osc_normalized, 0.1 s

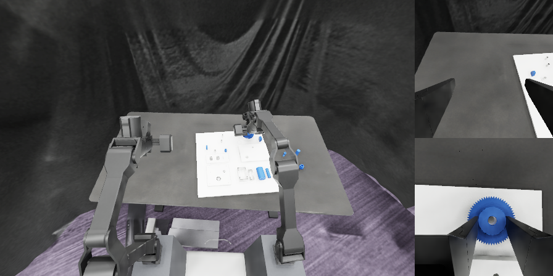R 570 -187 58, 43 4 -90, 11 -99 1, 30. L 352 251 279, 76 -1 -65, -1 -100 0, 86. Camera -90 22 844, 62 2 -78, 0 -100 -2

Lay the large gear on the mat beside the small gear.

[-0.002, -0.006, 0.021, 0.000, 0.000, 0.000, 0.45, 0.000, 0.000, 0.000, 0.000, 0.000, 0.000, -1.00]
